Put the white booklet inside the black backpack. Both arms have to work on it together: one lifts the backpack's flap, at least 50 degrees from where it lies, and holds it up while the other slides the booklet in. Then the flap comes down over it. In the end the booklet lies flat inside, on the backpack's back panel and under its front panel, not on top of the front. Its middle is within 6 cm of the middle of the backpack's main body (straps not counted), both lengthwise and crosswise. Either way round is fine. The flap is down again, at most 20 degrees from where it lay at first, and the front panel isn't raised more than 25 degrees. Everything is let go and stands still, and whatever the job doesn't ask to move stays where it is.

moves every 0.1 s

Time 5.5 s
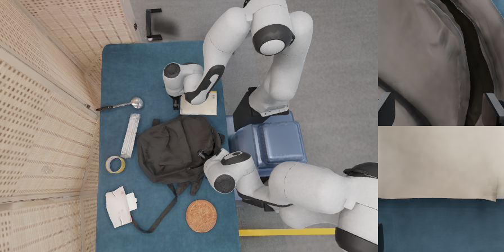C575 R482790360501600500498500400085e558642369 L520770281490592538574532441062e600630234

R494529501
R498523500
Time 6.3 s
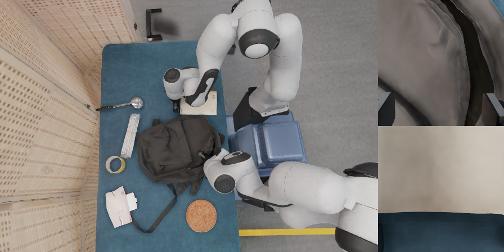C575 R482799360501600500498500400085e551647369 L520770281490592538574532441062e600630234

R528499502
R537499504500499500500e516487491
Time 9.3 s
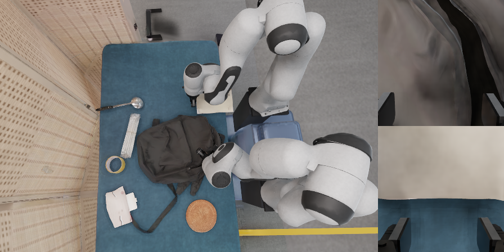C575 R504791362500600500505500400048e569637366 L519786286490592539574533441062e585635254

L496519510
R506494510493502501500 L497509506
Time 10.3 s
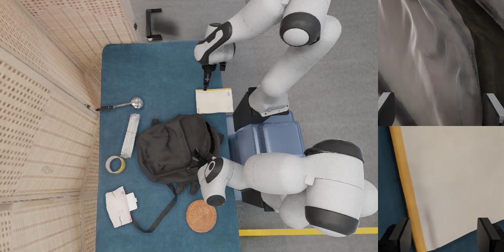C575 R522782380489586451491450414047e583632370 L514778287490576565583542464062e583634247

R530497517483505503500 L490484495515490495500
R518499510490503502500 L493490496508494497500
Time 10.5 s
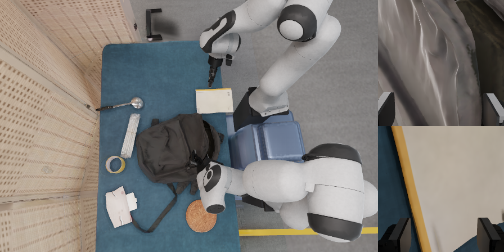C575 R528782383484580442489440421047e584632374 L512775285487569571587542474062e583634245

R518502508492502501500 L493493497506494497500
R524501508489503501500 L492492498508491496500
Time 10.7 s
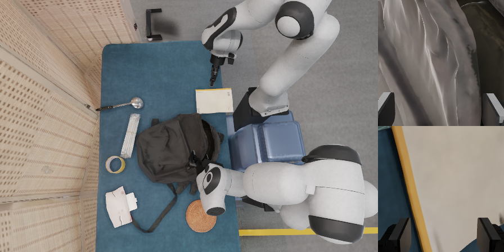C575 R532782383483576438488436424047e585633376 L511774285485567573589541481062e583634245

R528501512489504501500 L490492496509492497500
R529501515489503502500 L490494494508492497500
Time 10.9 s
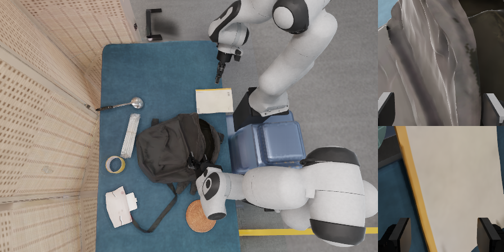C575 R538782387479571432486429431047e585634381 L509772284482562576591540489062e583634244

R526500508489502501500 L489495497508491495500
R528500509488503501500 L488495497507491496500
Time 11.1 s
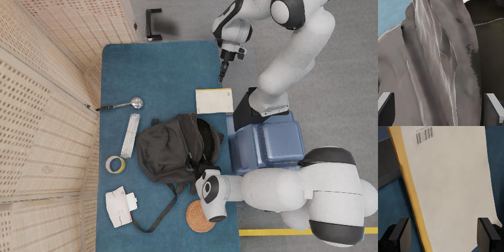C575 R544782388477564427486424437047e585635385 L507771283478558579593538498062e582634244

R532503511489504502500 L488496495506491496500
R530502507488503501500 L488496495506489496500
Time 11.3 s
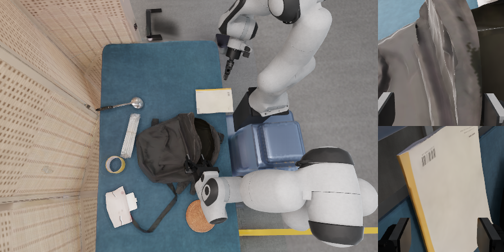C575 R550782389474558423485418444047e586637391 L504769282474555579594535507062e581634243

R529503506489503501500 L488496495505490496500
R520510505492501501500 L491498496504492497500
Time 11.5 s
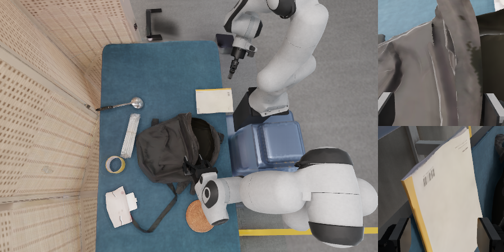C575 R556783391471552419484414451047e586639397 L502769281470553579594532515062e581634243

R511515502496500500500 L493500497503494497500
R506516499497500500500 L494500498502495498500
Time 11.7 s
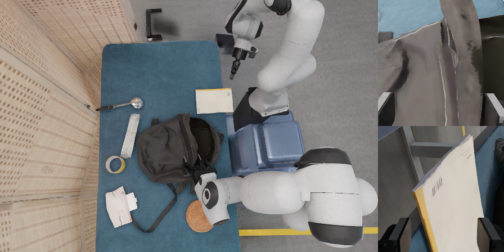C575 R558786390471549418485413453047e585642402 L501768281467552579593530519062e581635243

R505512501 L495500498501496498500
R505510502498501500500 L495500498501497498500
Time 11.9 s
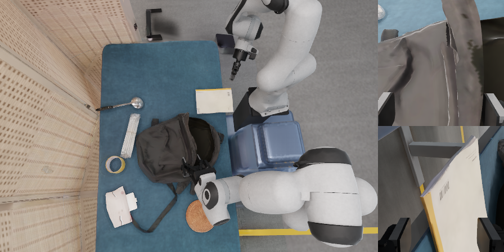C575 R559788390470548417485412454047e584644404 L500768280466551579593529522062e581635243

R504509501 L496500498501498498500
R504508500498500500500 L496500498501498499500
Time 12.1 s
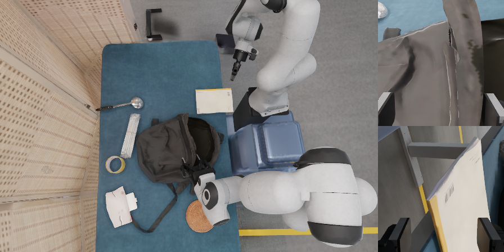C575 R559789390470547417484412455047e584645406 L499768280465551578593527524062e581635243

R504507501 L497500499501497499500
R504507501498500500500 L497501499501497499500
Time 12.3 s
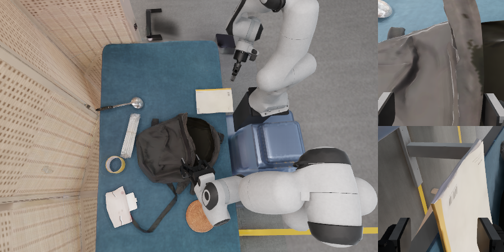C575 R560791390470546417484411456047e583646408 L499768280463551578593527526062e580635243

R504507501 L498501499
R503505501
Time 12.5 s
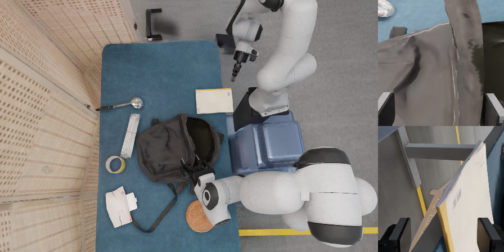C575 R560792390470546416485411457047e583648410 L498768280463550578593527527062e580635243

R502502501
hold
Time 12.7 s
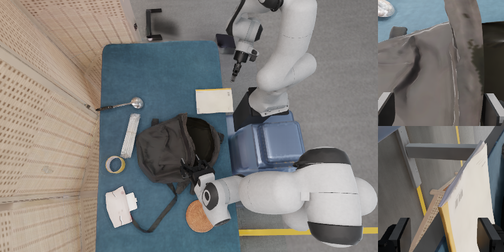C575 R560792391470546416485411457047e583648410 L498768280463550578593527527062e580635243

hold
hold
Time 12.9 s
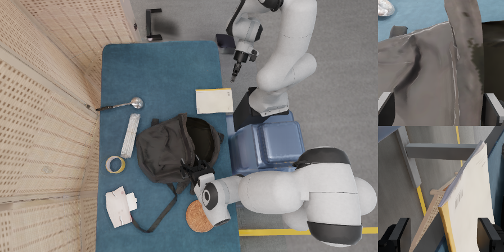C575 R561792391470546416485411457047e583648410 L498768280463551578593526527062e580635244

hold
hold
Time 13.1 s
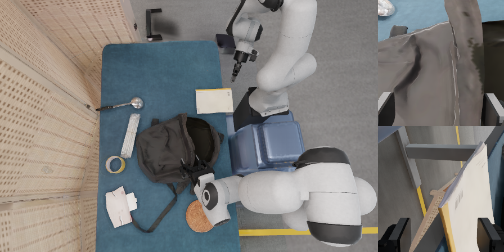C575 R561792391470545416485411457047e583648410 L498768280463551578593526527062e580635244

hold
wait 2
R497507491494501502500 L501500499501500495460
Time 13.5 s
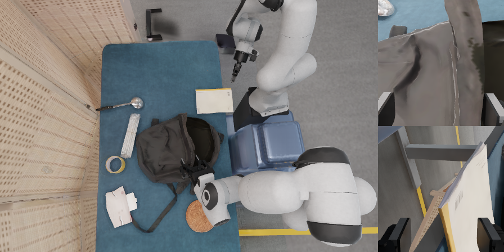C575 R561792390470544415485410458047e582649411 L498768280464551578593525527060e580635244

R494512482487501505500 L502500499502500491460
R491515478487500506500 L501499498502500491460
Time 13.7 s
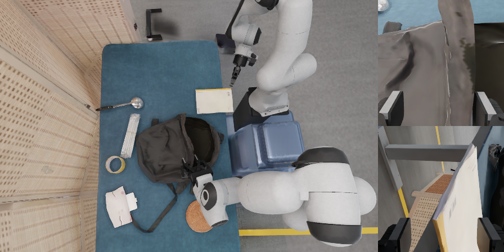C575 R560795385468534411488406468047e581655417 L499768279467552579594518528045e580635244

R490512482491500504500 L501499498502500491460
R489502482495500502500 L502500499502501490460
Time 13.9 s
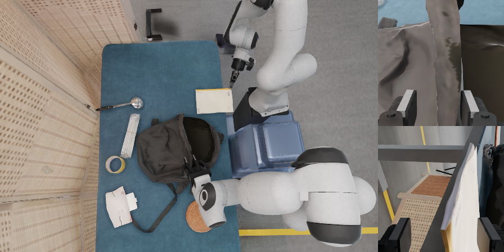C575 R557797381468528410490404473047e579660422 L499768279471553580596511528028e580635244

R491500481496500501500 L500499500502501490468
R496502489 L499500500501500495477
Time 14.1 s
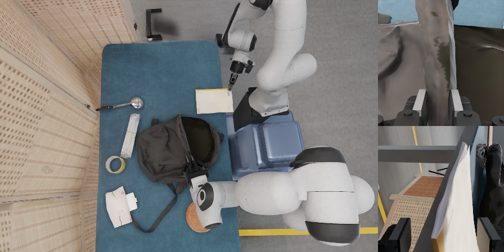C575 R556797377468526409491403476047e578661422 L499768279475554580596504527014e579635244

R499502497 L501500500500500499485
R500500502 L502500500500500500488
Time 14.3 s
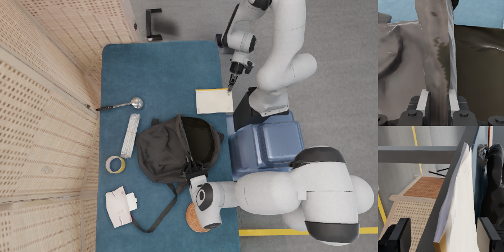C575 R556797377468526409491403476047e578661422 L499768279475554580596504527011e579635244

L502500500500500500489
L500486498501500499489
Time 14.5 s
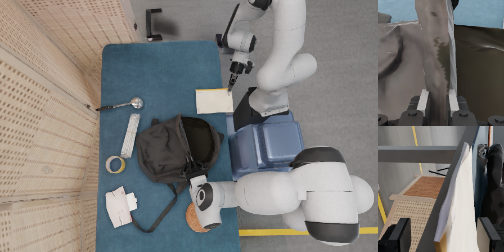C575 R556797377468526409491403476047e578661422 L499767279475554580596503527011e580635243

L497471497502500497490
L497475497
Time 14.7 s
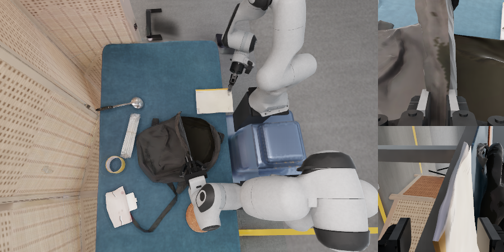C575 R556797377468526409491403476047e578661422 L498761279476553581596501527011e583634240

L496481496501500498490
L496486497501500497490
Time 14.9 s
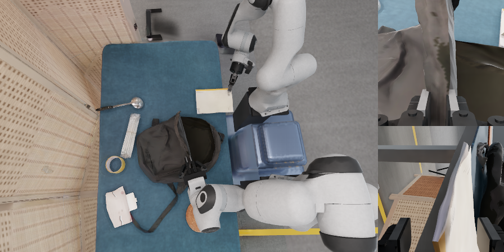C575 R556797377468526409491403476047e578661422 L498758278477553582596499527011e586633238

L493479497
L496485497
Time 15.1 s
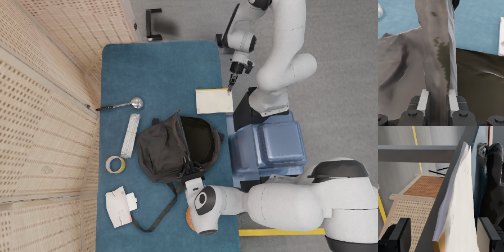C575 R556797377468526409491403476047e578661422 L496754278478552582596498527011e588632236

L497492498501500499490
L496493498
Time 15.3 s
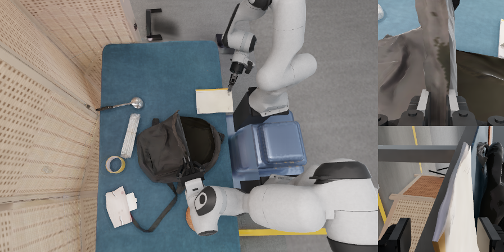C575 R556797377468526409491403476047e578661422 L496753277478552582596497527011e589632236

L494489497501500499490
L495490498
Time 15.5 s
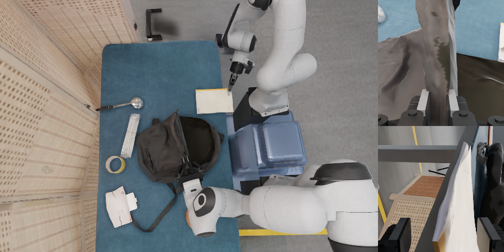C575 R556797377468526409491403476047e578661422 L494751277479552583596496527011e589632235

L497492498501499499490
L497493498
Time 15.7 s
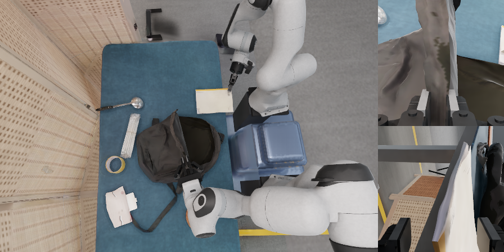C575 R556797377468526409491403476047e578661422 L494750277478552583596496528011e590632235

L497492498
L497492498500500499490
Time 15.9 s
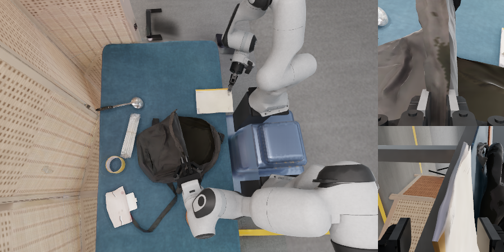C575 R556797377468526409491403476047e578661422 L493748276478552583596495528011e590632234

L498495499
L499498499
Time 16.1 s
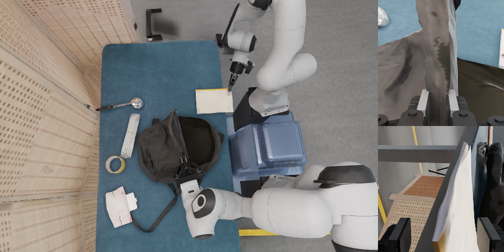C575 R556797377468526409491403476047e578661422 L493747276479552583596494528011e591632234

hold
hold
hold
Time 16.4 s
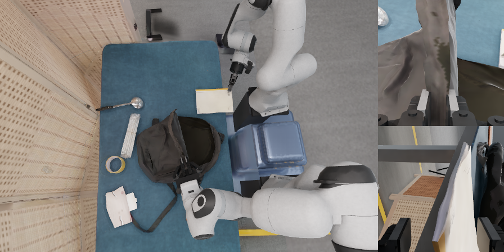C575 R556797377468526409491403476047e578661422 L493747276479552583596494528011e591632234

R500500500500500500460
R500500500500500500460
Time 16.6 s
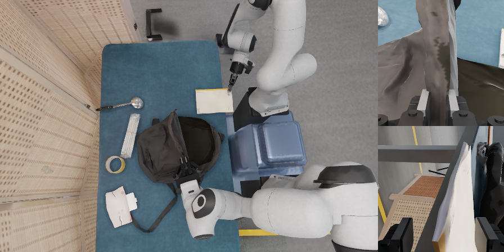C575 R556797377468526409491403476040e578661422 L493747276479552583596494528011e591632234

R500500500500500500460
R500500500500500500465
